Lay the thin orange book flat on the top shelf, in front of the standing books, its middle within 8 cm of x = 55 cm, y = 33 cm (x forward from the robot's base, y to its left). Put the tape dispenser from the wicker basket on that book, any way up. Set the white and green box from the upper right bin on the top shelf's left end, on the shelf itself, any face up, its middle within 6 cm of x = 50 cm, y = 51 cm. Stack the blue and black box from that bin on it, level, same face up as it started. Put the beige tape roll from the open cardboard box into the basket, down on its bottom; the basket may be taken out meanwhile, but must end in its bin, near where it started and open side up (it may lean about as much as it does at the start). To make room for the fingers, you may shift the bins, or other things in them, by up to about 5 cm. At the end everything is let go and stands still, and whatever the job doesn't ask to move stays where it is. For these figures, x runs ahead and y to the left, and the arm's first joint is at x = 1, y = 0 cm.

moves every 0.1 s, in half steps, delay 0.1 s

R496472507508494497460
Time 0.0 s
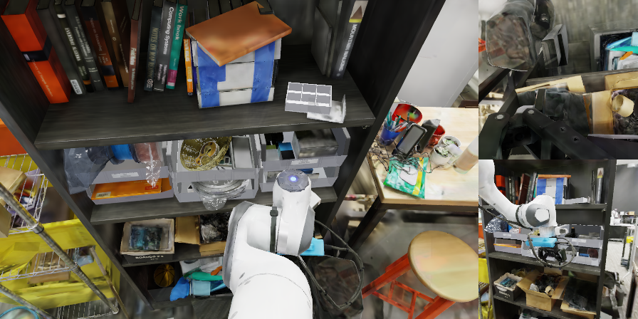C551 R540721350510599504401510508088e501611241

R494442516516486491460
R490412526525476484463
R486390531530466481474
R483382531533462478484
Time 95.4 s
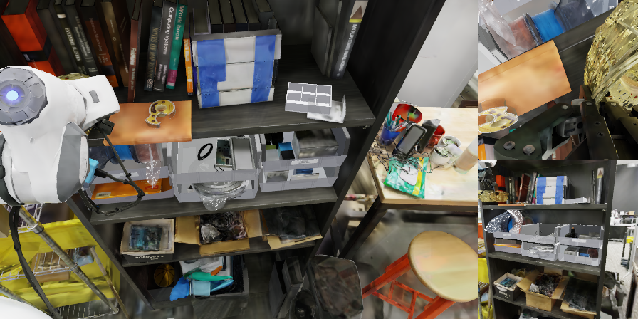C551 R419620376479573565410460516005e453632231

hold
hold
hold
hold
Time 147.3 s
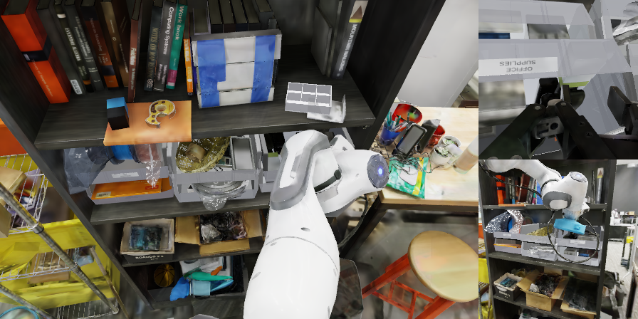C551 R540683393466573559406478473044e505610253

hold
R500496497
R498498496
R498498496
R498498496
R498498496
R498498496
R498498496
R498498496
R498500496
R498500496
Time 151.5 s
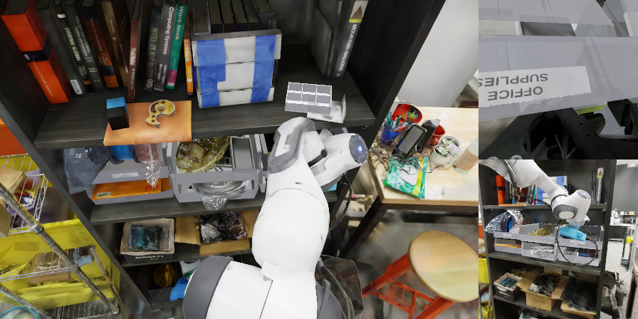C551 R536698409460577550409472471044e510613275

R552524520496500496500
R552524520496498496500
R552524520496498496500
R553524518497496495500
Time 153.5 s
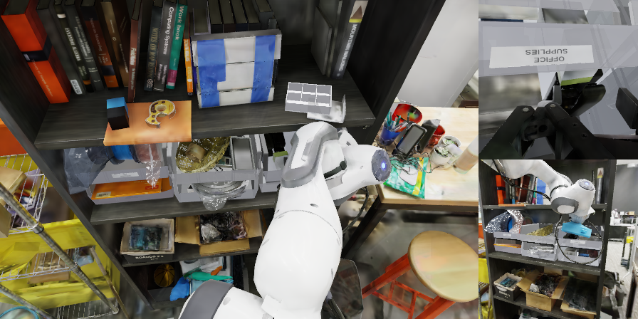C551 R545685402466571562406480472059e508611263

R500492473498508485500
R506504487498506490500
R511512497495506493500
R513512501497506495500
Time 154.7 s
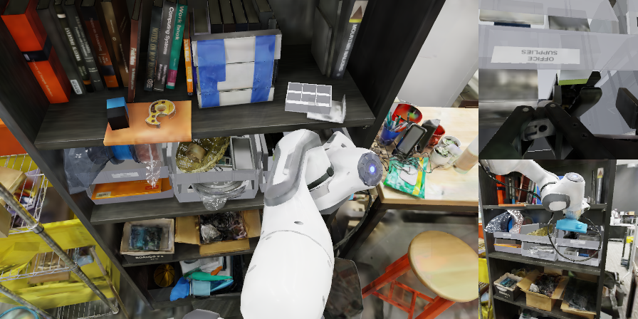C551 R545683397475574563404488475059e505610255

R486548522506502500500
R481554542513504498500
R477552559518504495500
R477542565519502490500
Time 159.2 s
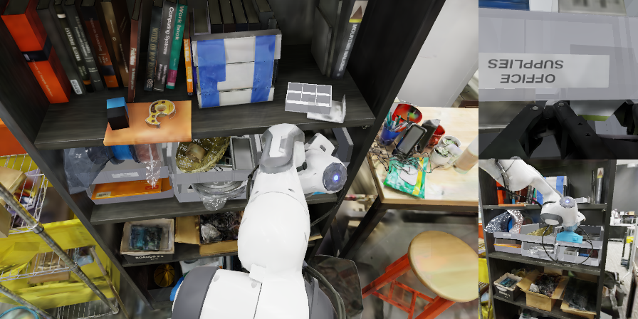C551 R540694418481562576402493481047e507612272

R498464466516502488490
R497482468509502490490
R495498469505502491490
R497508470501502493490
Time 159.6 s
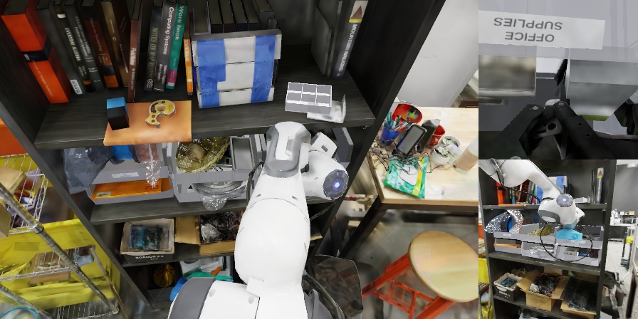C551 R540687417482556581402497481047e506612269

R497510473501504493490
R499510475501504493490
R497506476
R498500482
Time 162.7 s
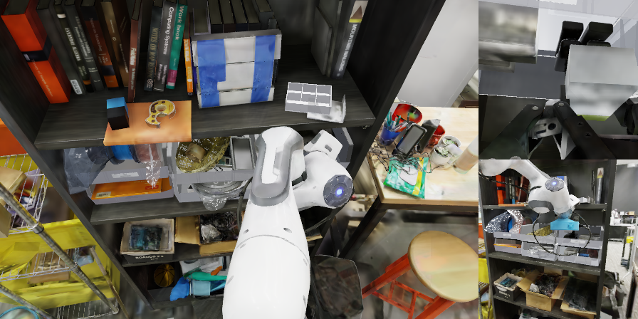C551 R539671405487554583401502483047e502610250

R422426398496496504490
R414430404496496504490
R414440410496496502490
R437462433
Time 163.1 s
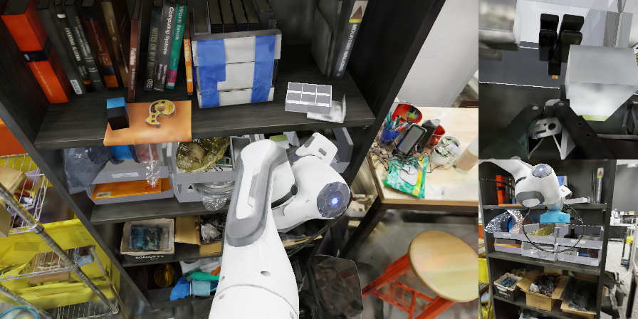C551 R531663395486554583402502482047e498612237

R438468440493500502490
R434468444493500502490
R424462443493500502490
R438468453493500502490
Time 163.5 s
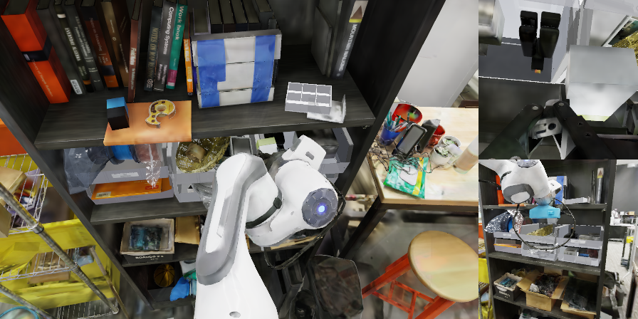C551 R521657386485555582402503480047e492616225

R435466453493500502490
R432466453492502500490
R423462451492502500490
R437468457493502499490e461536454
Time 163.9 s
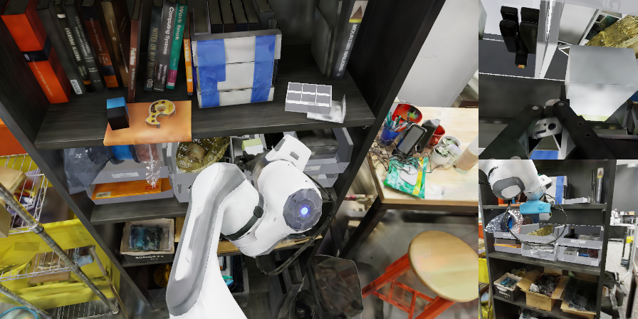C551 R511653381483556581402502478047e487620218

R434466457493502499490
R431466457492502500490
R420464458490502499490
R434468466490504499490
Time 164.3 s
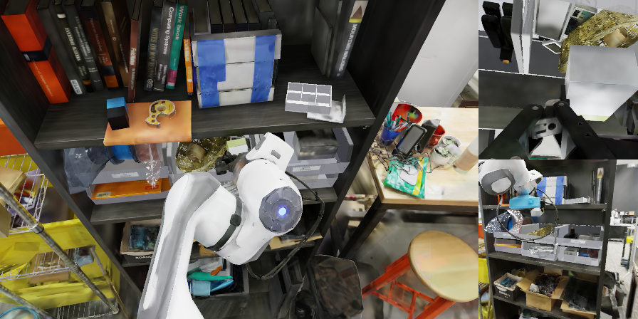C551 R500648376482558580403502477047e483624212

R430464467491504498490
R429460469490504499490
R420456469490504499490
R435460477490506499490
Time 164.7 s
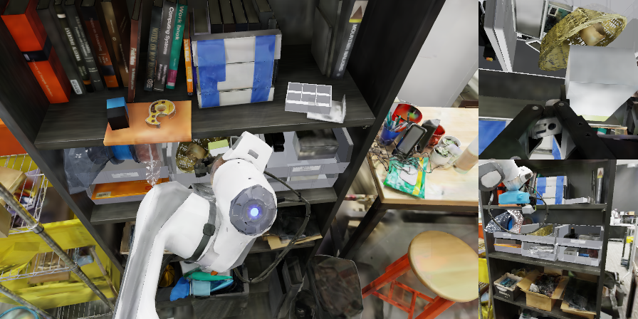C551 R489645372482560578403503475047e479629208

R431460479490506499490
R427460480490506499490
R418458481489506498490
R432462483491506498490
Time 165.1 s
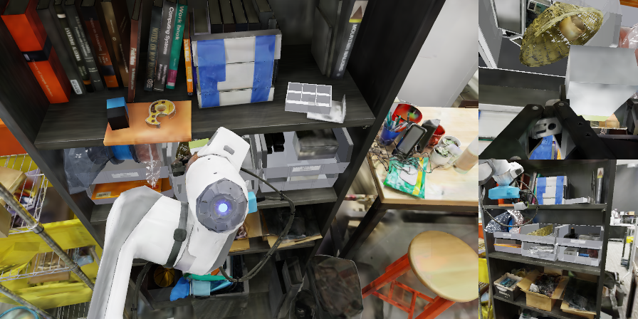C551 R480641369481562577403502475047e477631206

R430462486491506498490e478506504
R426462487489506498490e479502511
R414460488487506499490
R426464490490504499490
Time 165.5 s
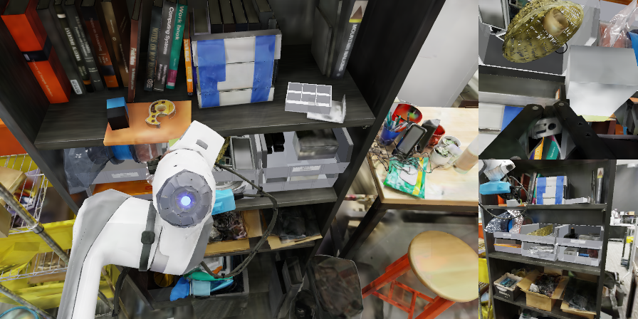C551 R467636366482564575403503474047e474633205

R425464494490504499490
R422464497489506498490
R414462501489506498490
R427466504489506498490
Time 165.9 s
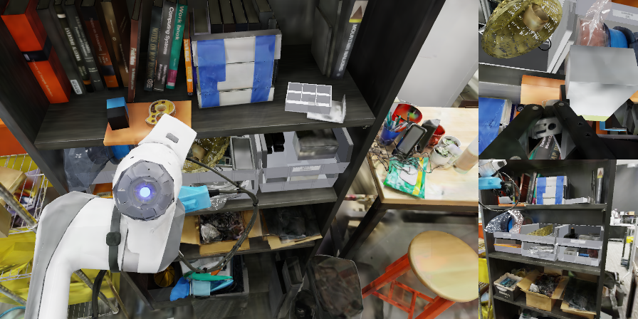C551 R456632364481566573404502473047e473633205

R424466507489506498490
R423464509487506499490
R413462511487506499490
R426466511490506499490
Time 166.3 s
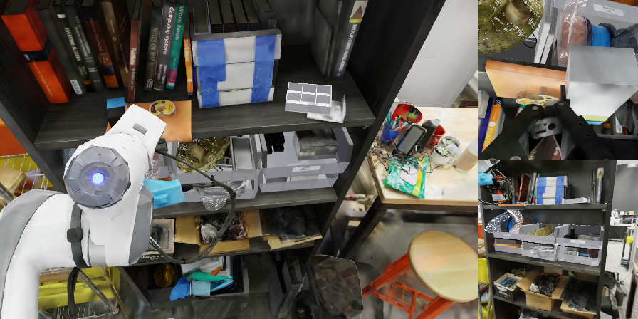C551 R446629363481567571404502472047e471633207

R423464514490506499490
R420464515489506498490
R412462515487506499490e488468562
R426466514490506499490e490470556
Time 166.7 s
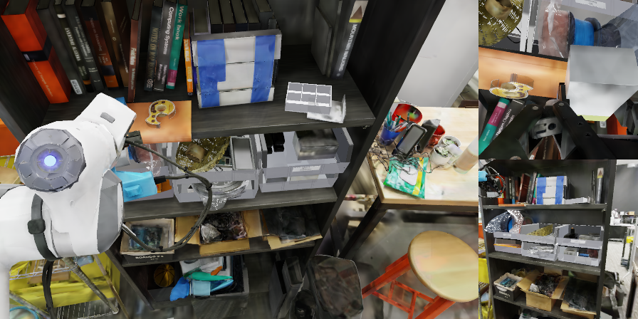C551 R432624364481569569404502472047e469631212

R423468523489506501490
R421470529489504501490
R410470535486506501490
R430474531489506501490
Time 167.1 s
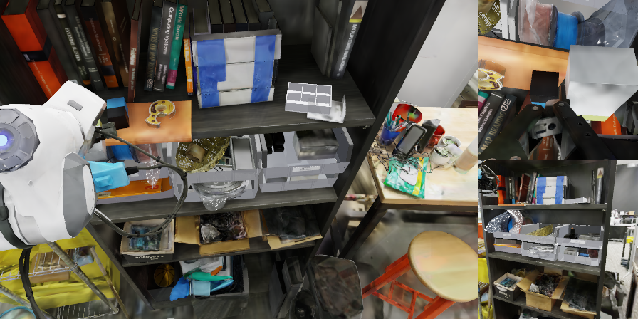C551 R421621365481571568404502471047e468627218

R435476543489506501490
R439478556489506501490
R435480568489506501490
R437486580489506501490
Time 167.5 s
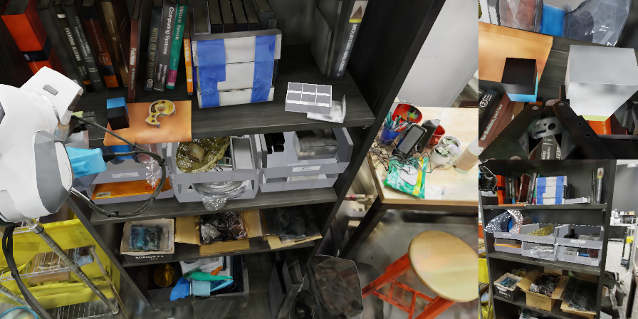C551 R411620371481573566404501471047e465625228

R443490588489506501490
R449492591490508502490
R464486564492506503490
R472498558492508500490
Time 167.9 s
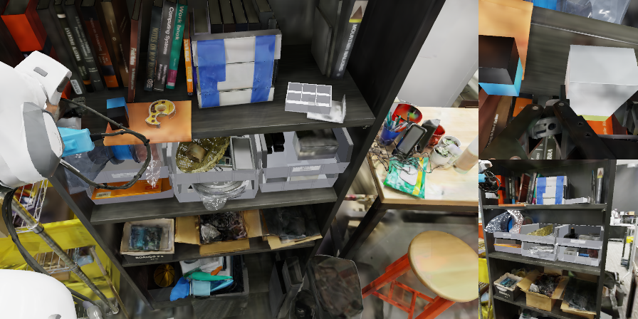C551 R403623383483575564404502472047e462622242

R478510552493508499490
R479520551493508496490
R485514538494508498490
R490514526494508498490
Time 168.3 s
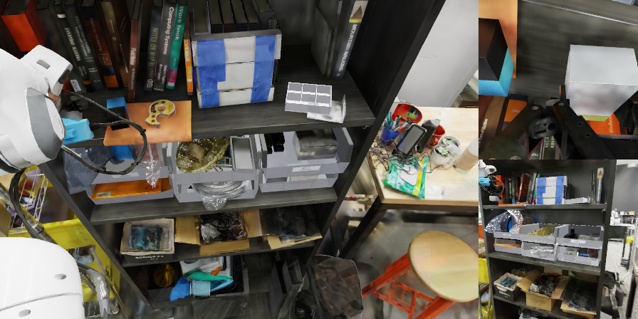C551 R400626391484577562404503472047e461622251

R494512516496508499490
R495512512494508500490
R497512513496508502490e504498522
R498510511497508500490
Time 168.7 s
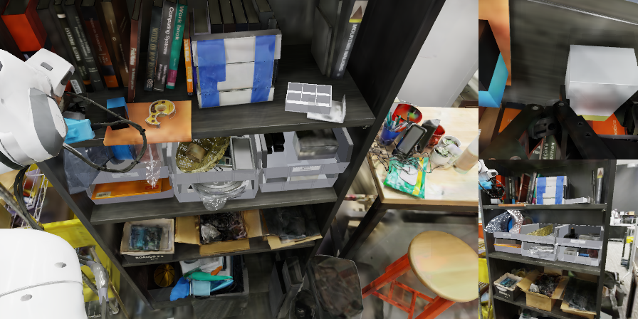C551 R399631394486579560404504473047e459623254

R498508511497508500490
R498506511499508501490
R495504512500506503490
R492508512500506503490
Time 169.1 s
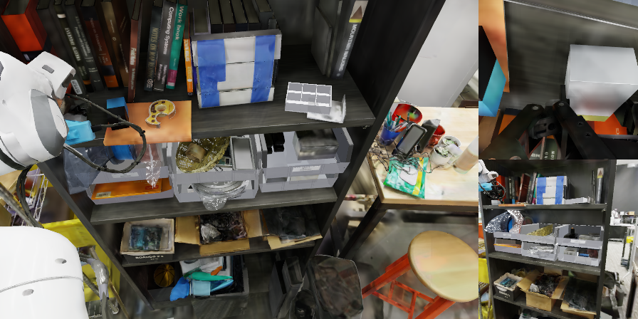C551 R398634395488579560404505474047e459623255

R491510510502506504490
R495510509500506503522
R496508507500506503522
R498508506499506501522
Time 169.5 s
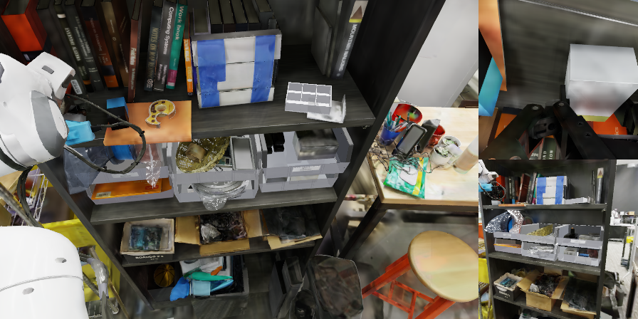C551 R398634396487578561404504474051e459623255

R498506506499506501515
R498502506500506503505
R499498504
R500496503
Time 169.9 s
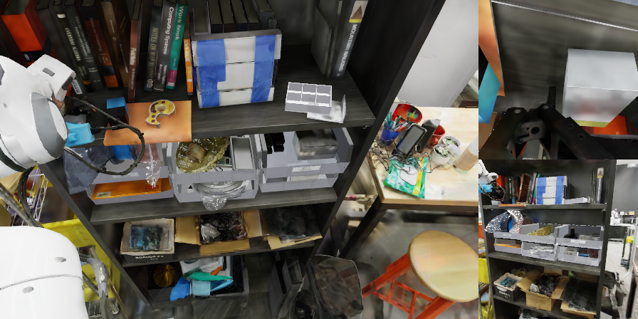C551 R397635396488579561403504475069e458623255

R500496503
R499496501
R499496501
R499494499
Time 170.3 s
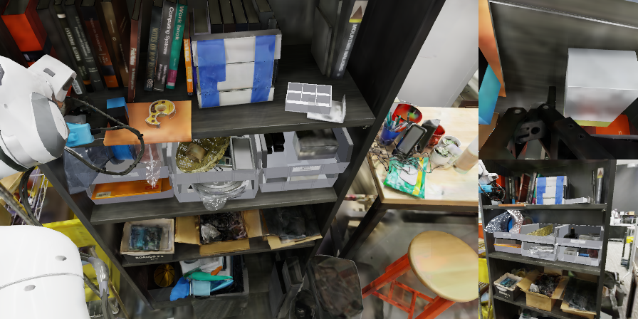C551 R398635397488578561403503476069e459623256

R499494499
R499496499
hold
hold
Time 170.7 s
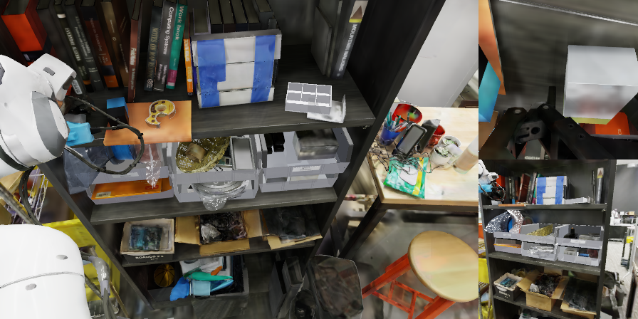C551 R397635397487578561403503476069e459623256

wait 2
R495464493501498501500
R489428485503498503500
R503422479500498503500
R521432476494502500500
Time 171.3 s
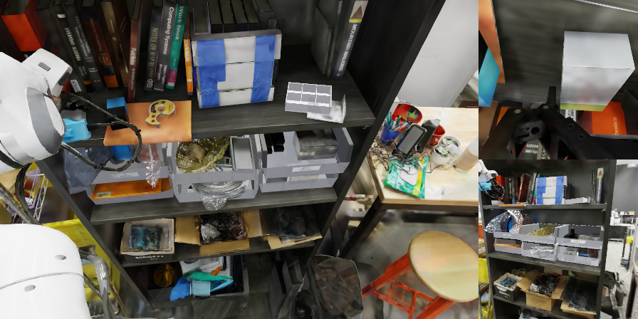C551 R396630396486577562403503476069e459623257

R556466483489504498500
R582492490486506498500
R580508494487504499500
R584512487489500498500
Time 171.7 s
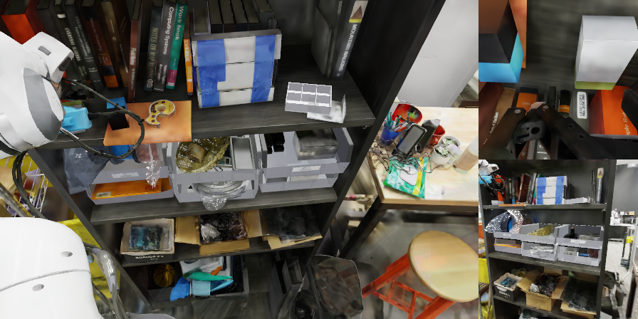C551 R403623395488579560402502479069e462621258

R585516479489498498500
R565516478491496498500
R571520477491494498500
R577522477491494498500
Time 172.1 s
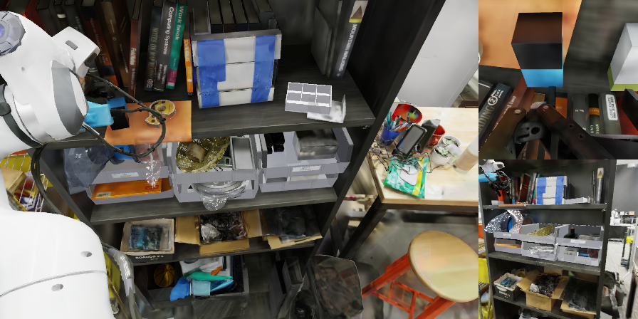C551 R415622395489581558402501481069e466619256

R567522479491494498500
R554530481493494499500
R540538485494494500500
R523548486494492500500
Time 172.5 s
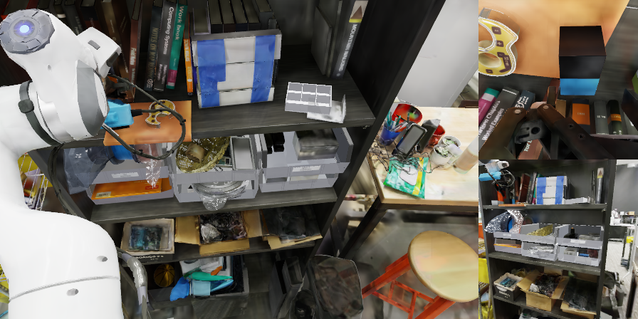C551 R425623394490582556402501482069e469618253

R511550491497492500500
R500544497501492501500
R493538502506492502500
R496526499506494502460
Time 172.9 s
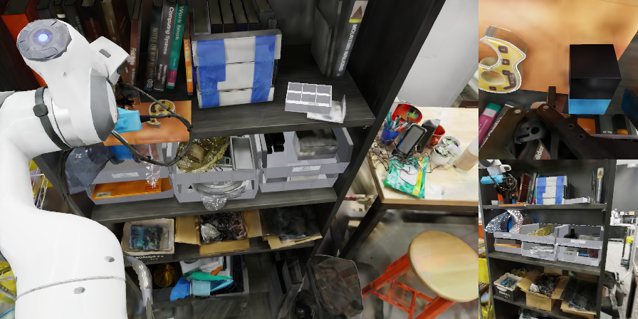C551 R427628394490583554402500480069e469617252

R498518496504494501460
R501512493504496501460
R502508491504496501460
R502508491503496500460
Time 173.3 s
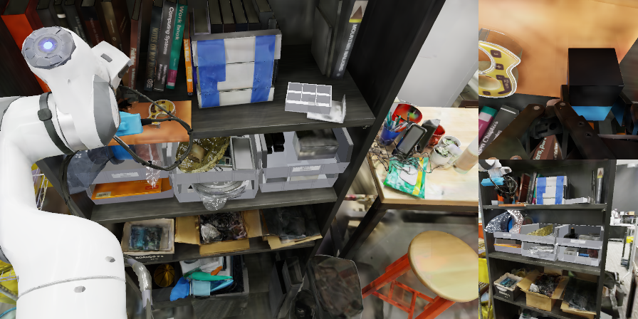C551 R426630395489583555402500480041e469617251

R502508491503496500463
R502508491503496500463
R502510491501498499463
R502510494
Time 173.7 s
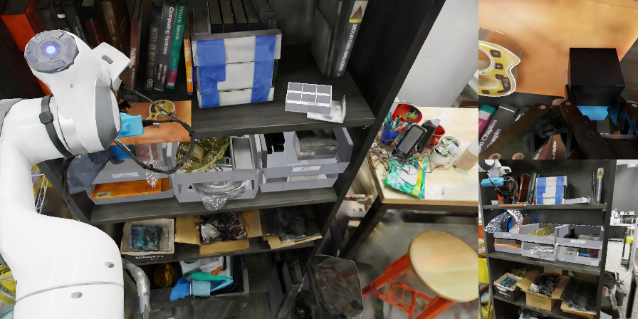C551 R426630395487582556402500478037e469618250

R501510496
R501510496
R501510499
R493470499499498501490
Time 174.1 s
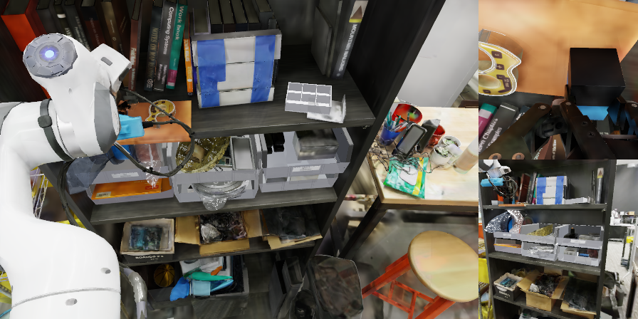C551 R426630394488581557402500478037e468618249

R486430501502496504490
R490424499499498501490
R496422499497500500490
R503438505
R503452511e527486542
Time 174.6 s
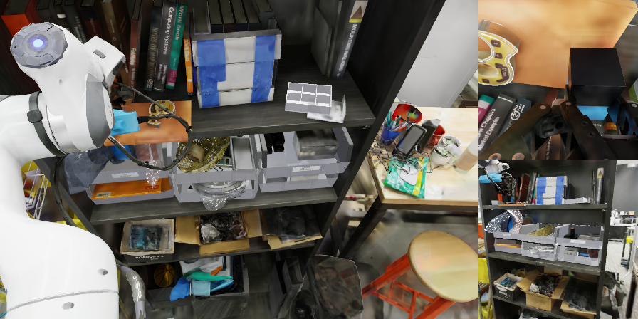C551 R425625392487582556403501477036e468618249

R504462514e526488537
R501466514
R498468511499504504490
R496466510499504504490
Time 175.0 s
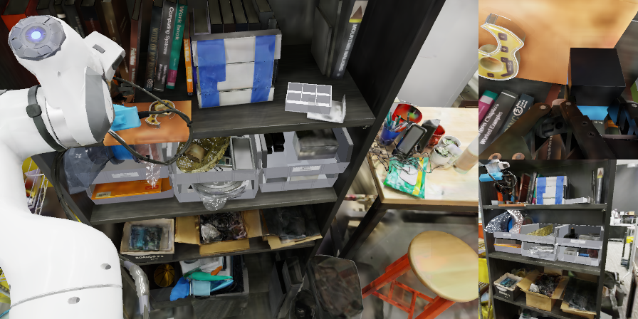C551 R426624393488582556403502477036e469617251

R496466507
R495468506
R495474503
R494484500
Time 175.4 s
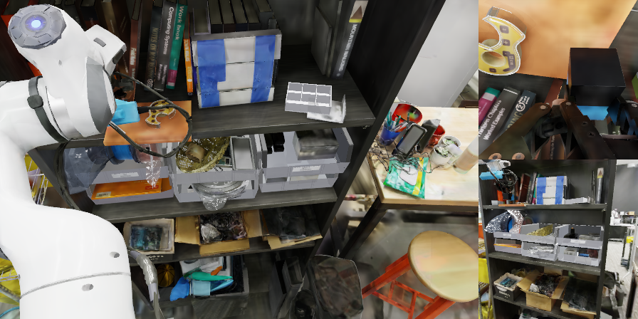C551 R426621394488582555402500478036e471616254

R496494499
hold
R500504497
R503504500
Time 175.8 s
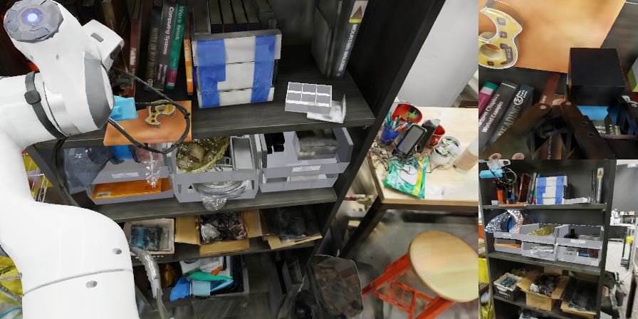C551 R425619394487582555403499478036e472616255

R504504498
R504504498
R504504498
R504504498
R506504500
R506504500
R504504501
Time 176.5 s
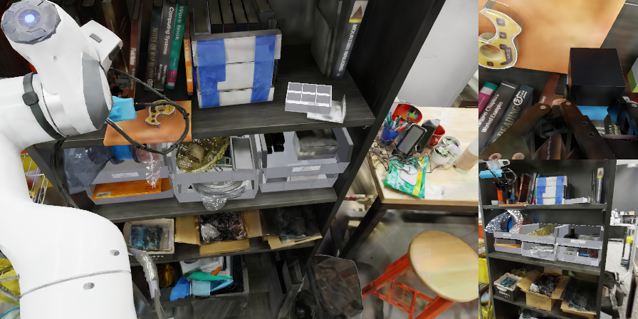C551 R425619394487582556402500478036e472616255

hold
hold
hold
hold
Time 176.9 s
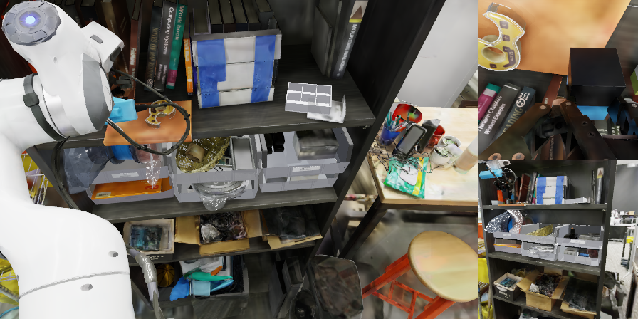C551 R426620394488582556402501479036e471616255

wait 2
R465476501504496504490
R432454501507494507490
R405452498509494505490
R394456499507494504490
R402464501506496502490
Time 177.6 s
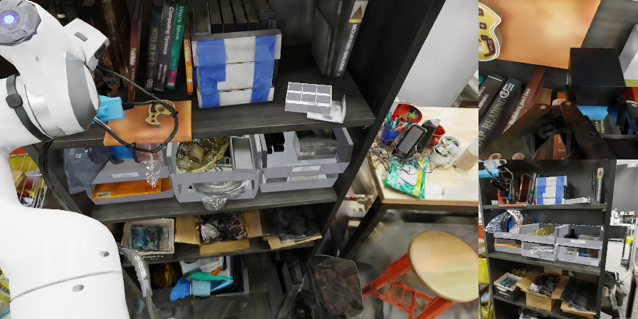C551 R417617393486581558403501476036e470617256

R414480504
R429490504499500501490
R442496505
R460492502
